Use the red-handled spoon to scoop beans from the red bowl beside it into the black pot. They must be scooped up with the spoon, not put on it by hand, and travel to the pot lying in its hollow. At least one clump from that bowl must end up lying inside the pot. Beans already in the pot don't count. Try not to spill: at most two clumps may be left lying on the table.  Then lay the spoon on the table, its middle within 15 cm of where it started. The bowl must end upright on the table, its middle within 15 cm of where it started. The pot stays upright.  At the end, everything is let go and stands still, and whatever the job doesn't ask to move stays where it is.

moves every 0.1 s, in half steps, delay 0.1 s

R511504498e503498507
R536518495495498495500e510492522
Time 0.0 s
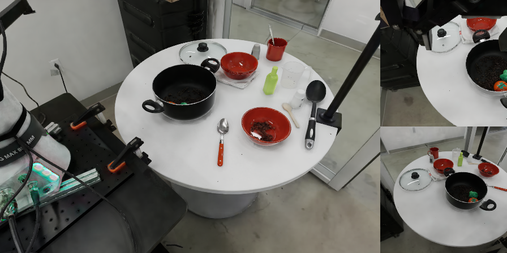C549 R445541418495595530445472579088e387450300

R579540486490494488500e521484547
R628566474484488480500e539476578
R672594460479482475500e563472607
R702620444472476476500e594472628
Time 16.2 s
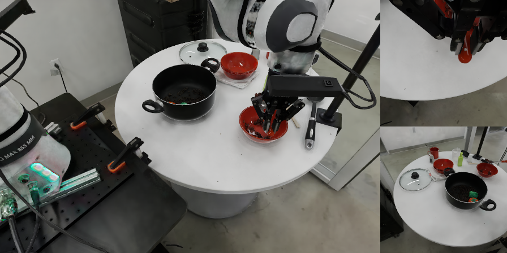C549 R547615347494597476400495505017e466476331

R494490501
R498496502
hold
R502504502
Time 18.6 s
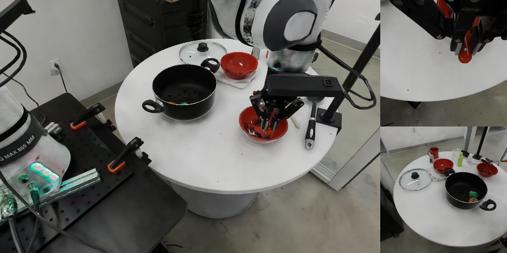C549 R547614347494597478400495504017e465474331

R437494558496474497490
R419490565495468497490
R419482557493468494490
R418476550493470492490
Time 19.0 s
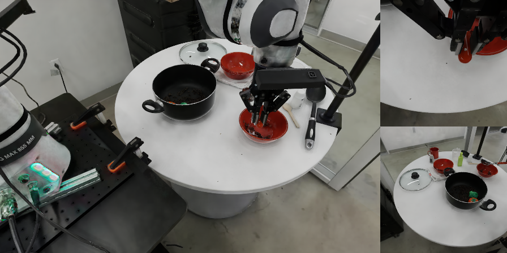C549 R540616358497597477401495491017e463473334

R416472548491470492490
R422474543493472492490
R418474548493472492490
R418474550493472492490
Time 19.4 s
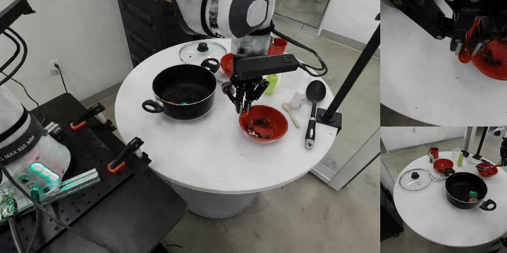C549 R530615367502597475403497477017e459469337

R425476546493474492490
R424476550493474492490
R424476551493472492490
R429476546495474493490
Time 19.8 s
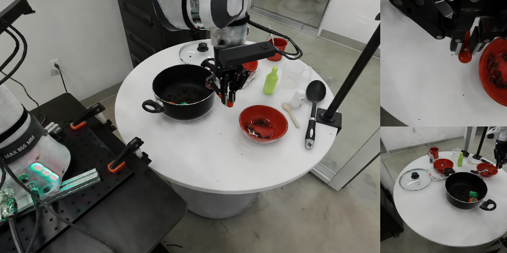C549 R521614376507596474407497464017e454467341

R430482551488476489490
R432486551481478484490
R452498545468484479490
R472508535456490475490
